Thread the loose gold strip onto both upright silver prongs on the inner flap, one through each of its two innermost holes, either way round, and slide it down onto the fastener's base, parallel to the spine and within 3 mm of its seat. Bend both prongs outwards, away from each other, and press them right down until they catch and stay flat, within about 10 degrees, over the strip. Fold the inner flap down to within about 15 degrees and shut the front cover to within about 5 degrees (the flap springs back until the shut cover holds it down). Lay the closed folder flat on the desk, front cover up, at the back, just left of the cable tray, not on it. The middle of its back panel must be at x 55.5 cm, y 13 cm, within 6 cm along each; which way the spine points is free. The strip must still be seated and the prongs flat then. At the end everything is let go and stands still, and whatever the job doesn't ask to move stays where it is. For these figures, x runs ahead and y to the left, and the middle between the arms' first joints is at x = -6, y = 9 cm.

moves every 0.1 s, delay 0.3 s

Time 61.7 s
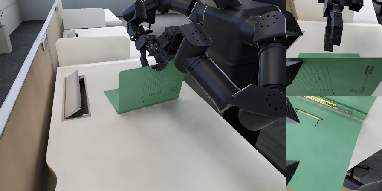C530 R512600494534557425554423466070e529539598 L508583470464561571527580446050e576580367

R502488502497508494495 L494499511
R502487503496509493500 L494498513
R501490502497506495500 L496499509
R501491502497506495500 L495500509
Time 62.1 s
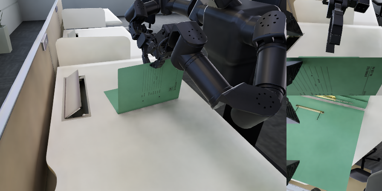C530 R513596495530551420544418464066e535542602 L506582474464560572527580446050e572581370

R502488503496507494500 L494500511500500500500
R502487504496508493500 L494500514
R502490502497506496500 L496500510
R502491502497506496494 L495501510501500500500
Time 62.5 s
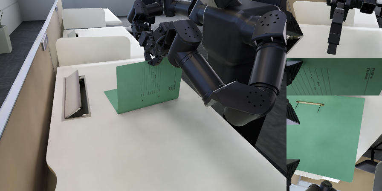C530 R513592496526545414533413464066e541546605 L504581479464560572526580446050e568581373

R502488502496507494494 L494501510
R502488503496508494495 L495501512
R502491502497506495500 L495500510
R502495501498503497500e508499502 L496501509
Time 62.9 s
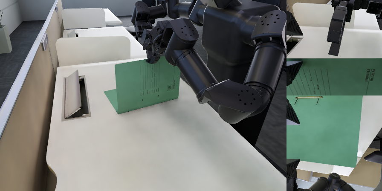C530 R513588497520539410523409465062e547549607 L502581483464559572526581447050e565582376

R501498500 L496502508
L496503508
L496502507500500500500
L497502506
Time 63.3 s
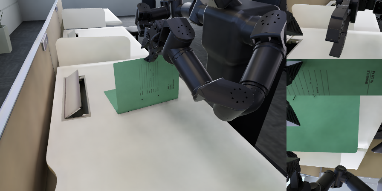C530 R513586498516536408516407467060e552550608 L500581487464559572526581447050e562582379

L497501506
L497502505
L497501504
L498502504501500500500
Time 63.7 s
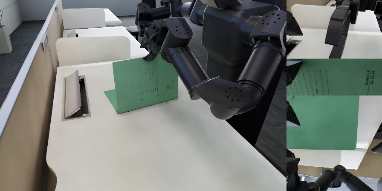C530 R514586498517536408516407467060e552550608 L498581490464559572526581447050e560582381

L498502504
L499503504
L499503504
L499502503
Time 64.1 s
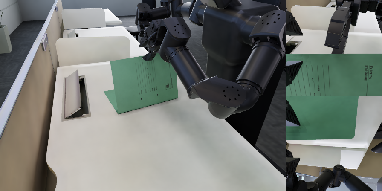C530 R514585498517536408517407467060e552550608 L497581491463558573525582448050e559582382

L498502503
L498502503
L499502502
L499501502
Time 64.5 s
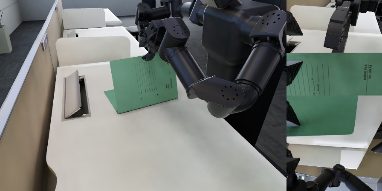C530 R514585498517536408517407467060e552550608 L497581492463558573525582448050e559583383

L498501503
L498501503
L499502502
L499502502
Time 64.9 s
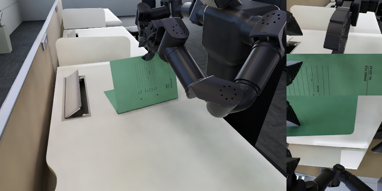C530 R514585498517536408517407467060e552550608 L497581493463558573525582448050e558583384

L499502503
L498501503
L499501502
hold
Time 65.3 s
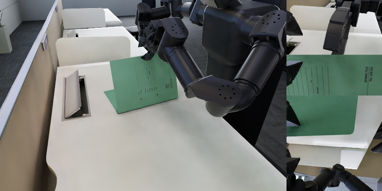C530 R514585498517536408517407467060e552550608 L496581494463558573525582448050e557582385

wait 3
R498502504501500501492 L501500494
R496504508501500501492 L502499489
R494505511501500501494 L503498485
R493505512 L504498485
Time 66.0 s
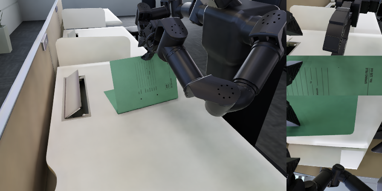C530 R514586498517536408517407466058e552550608 L496582494464558573525581448050e558582384

R494505511502501500500 L504498485
R494505511 L503498486
R495505511501500501492 L503499485
R494507511501500501492 L504499485
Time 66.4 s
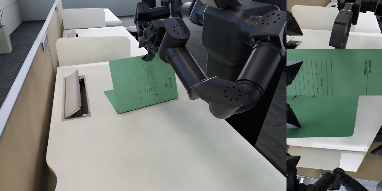C530 R512588503516538409518408464053e552550608 L497581488463558573525582448050e560582381

R494506510501500501494 L504499485
R494506510 L504498485
R495506510502500501500 L503498485
R495507510 L503498485
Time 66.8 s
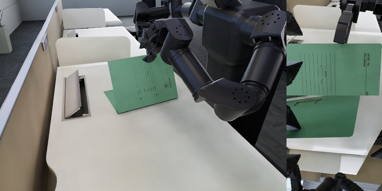C530 R510591507516540410519409463046e552550608 L499580483464558573525582448050e564581377

R495507510501501501492 L504499485
R495507510501501500492 L504499485
R495507510501500500494e499495500 L504498485
R494507509502500500500e498494500 L504498485
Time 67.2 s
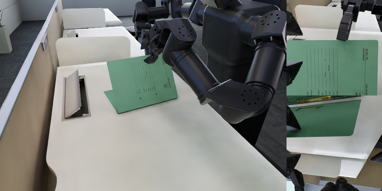C530 R508593511516542411520410461044e551550608 L500579477463558573525582448050e567581373

R495508510 L504499485
R496508510502500501500 L503499485
R496508509501500501492 L503498485
R495508509501501501492 L503498485
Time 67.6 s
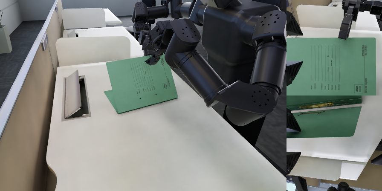C530 R506596514515544411520411459039e551549608 L501578471464558573525582448050e571580370

R495509509501501500494 L503499485
R496508509501500500500 L503499485
R496509509 L503499484
R496508508502500501500e498494500 L503499485
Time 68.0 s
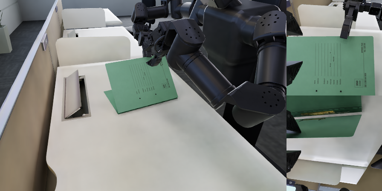C530 R504600518514545412522412458032e551549608 L503577466464558573525582448050e574578367

R496509508502501501492e499493500 L503498485
R497510508502500500492 L503498485
R497511508501500500493 L502498484
R496510508501500500500 L503499485
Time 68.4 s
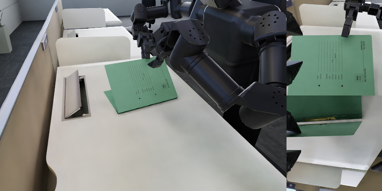C530 R502603521514547413523413456030e550549608 L504577460464558573525582448050e578577364

R497511508 L503499485
R496510508502500500500 L503498485
R496510508502501501492 L502498485
R497510507501501501493 L502498485
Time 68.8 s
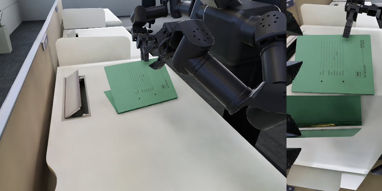C530 R501607524514549414523414455023e550548608 L506576454464558573525582448050e582575362

R497511507501500500494 L503499484
R497512508 L503499484
R497511507502500500500 L503499484
R497511507 L503498485
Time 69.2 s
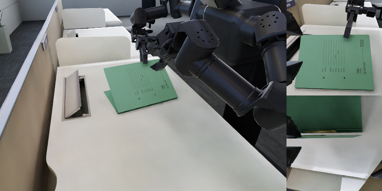C530 R499611527513551415524415453017e549548608 L507575449464558573525582448050e585574359

R497509506501501500484 L502499491
R499508505501501500484 L500501496
R500505503500500500490 L500501499
R499505503
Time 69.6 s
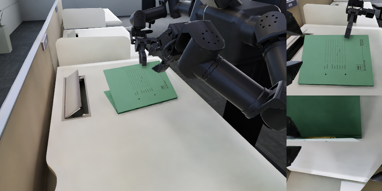C530 R498615529513552416525416452010e548548607 L508574444463558573525582448050e588572358

R501505497
R504504491
R505504491
R505505491502501500496
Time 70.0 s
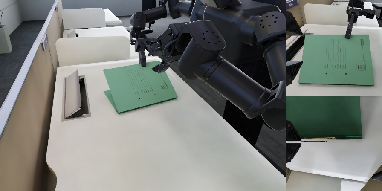C530 R498615529513551415524415453004e548548607 L508574443463558573525582448050e588572358

R505506490
R506506489e501496501
R506505489e500496500
R506505490
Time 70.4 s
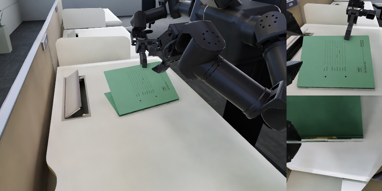C530 R500614523512551415524415453004e548548607 L508574443463558573525582448050e588572358

R506506490502501500496
R506506489
R507506489
R506505489
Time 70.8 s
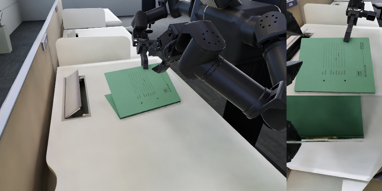C530 R501614518511551415524415452004e548547608 L508574443464558573525582448050e588572358

R507505489
R507506489
R507506488501501499496
R506506491
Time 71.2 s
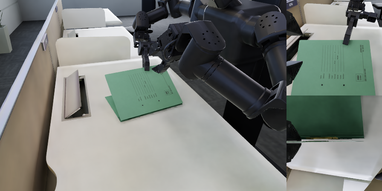C530 R503614512511551415524415452004e548547608 L508574443464558573525582448050e588572358

R506506492
R505505490
R506505488
R506506488
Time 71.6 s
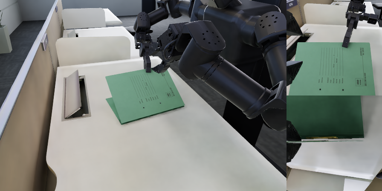C530 R505614507510551414523415452004e548547607 L508574443464558573525582448050e588572358

R507506489502501500497
R507506489
R507506489
R505506492
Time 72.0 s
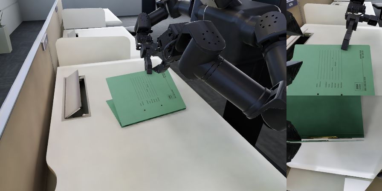C530 R506614501509551414523415452004e547547607 L508574443464558573525582448050e588572358

R505506492
R505506490
R505506488502501500497
R505506488
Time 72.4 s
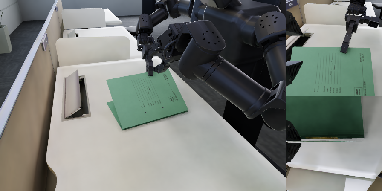C530 R508614497509551414522415452004e546547607 L508574443464558573525582448050e588572358

R506505488
R506505488
R506506488502501499496
R505506491
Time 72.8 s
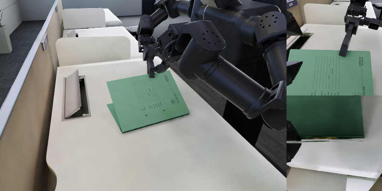C530 R509614491507551414522415452004e544547606 L508574443464558573525582448050e588572358

R504506491
R502505489
R502505488
R503506488501501500497
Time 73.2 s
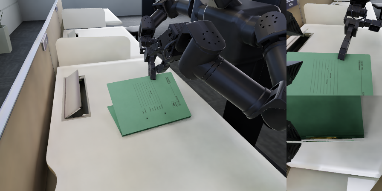C530 R510614486507551414521415451004e541547605 L508574443464558573525582448050e588572358

R503506488
R503506488
R502505488502501500497
R502505492
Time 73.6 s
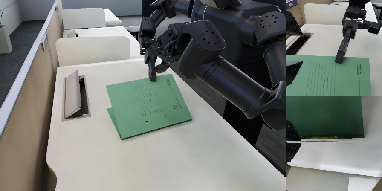C530 R510614480506551414521415451004e537547603 L508574443464558573525582448050e588572358

R501506492
R498506490
R497506488502501499497
R496506489
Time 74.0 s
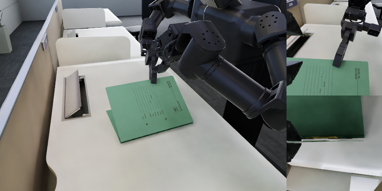C530 R510614475505551414520415451004e534546601 L508574443464558573525582448050e588572358

R496506489502502500497
R496506489
R496506489
R497506492
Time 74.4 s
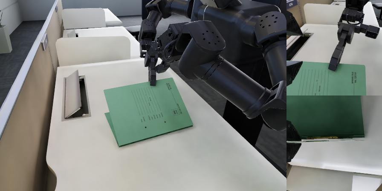C530 R509614469503551414519415451004e528546598 L508574443464558573525582448050e588572358

R494505494
R491505493502501500497
R488505492
R487505492e491504492
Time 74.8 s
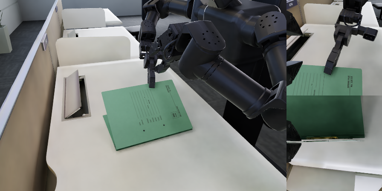C530 R507614464503551414519415450004e524546594 L508574443464558573525582448050e588572358

R487505492501502500496e491505492
R488506492
R488506492
R490505495
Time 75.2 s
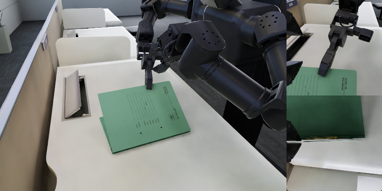C530 R503614460502551414519415450004e520546591 L508574443464558573525582448050e588572358

R489505496
R486505496
R484505496
R484504496
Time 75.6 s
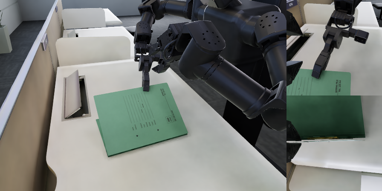C530 R500614456502551414518415450004e516546587 L508574443464558573525582448050e588572358

R483504495
R483504495
R484504495
R487504497
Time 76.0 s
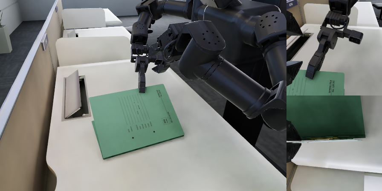C530 R495615454502551414518415450004e513546584 L508574443464558573525582448050e588572358

R486504497
R485504497
R483503497
R482503497
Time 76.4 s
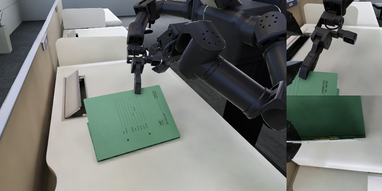C530 R491615451502551414518415450004e510545580 L508574443464558573525582448050e588572358

R482504497
R483504497
R483504497
R486504499
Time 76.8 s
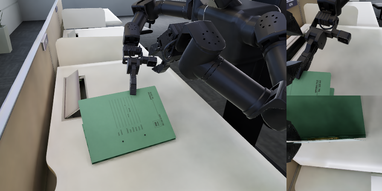C530 R485615448502551414518415450004e508545576 L508574443464558573525582448050e588572358

R486504499
R484504498
R482504498
R483504498
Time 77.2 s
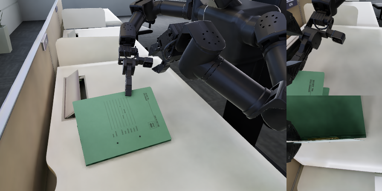C530 R480615447502551414518415450004e505545572 L508574443464558573525582448050e588572358

R483504498
R483503498
R482504498e496505490
R486504499e497506493
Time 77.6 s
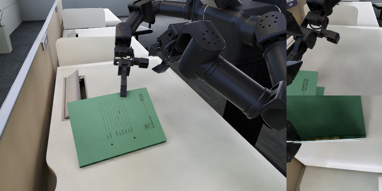C530 R475615444502551414518415450004e503545568 L508574443464558573525582448050e588572358

R487505500
R486506500
R483506499
R483506499
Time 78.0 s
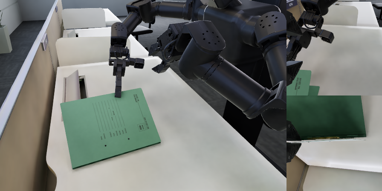C530 R470614443502551414518415450004e502546564 L508574443464558573525582448050e588572358

R483505499
R483505499
R483506499
R487506500
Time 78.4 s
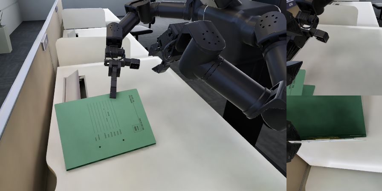C530 R464614441502551414518415451004e500546559 L508574443464558573525582448050e588572358

R494503499503501500526
R499500498504501501526
R499501500504500501527
R498506504503500501514
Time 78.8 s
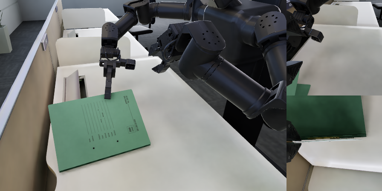C530 R459615440501552415518416449007e499546555 L508574443464558573525582448050e588572358

R496512508503500501507
R497515509504500501500
R497515508504500501500
R498513507503500501500
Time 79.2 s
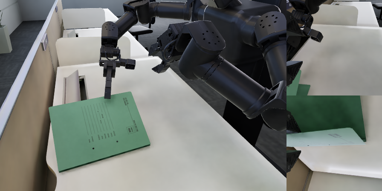C530 R459617440501556417519419445034e498546555 L508574443464558573525582448050e588572358

R497514507503500501500
R497515507504501501500
R497515507504501501500
R498514507503500501500
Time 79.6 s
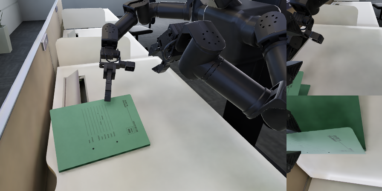C530 R458622443500560420521421442035e498546554 L508574443464558573525582448050e588572358

R498515508503500501500
R498513507503500500500
R498512506503500500500
R498512505
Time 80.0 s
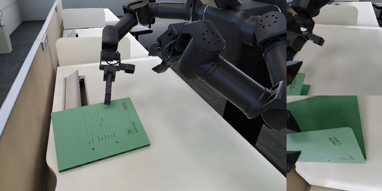C530 R457627445499563422522424438035e498547554 L508574443464558573525582448050e588572358

R498512505502500501500e501507501
R498511505
R498507504501501500500
R498507505
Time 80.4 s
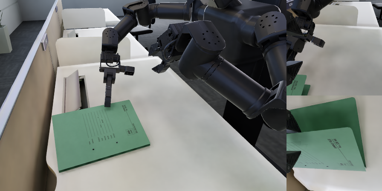C530 R457632447498566424523427436035e498549553 L508574443464558573525582448050e588572358

R498507505502500500500
R498507505
R499505503
R499505503
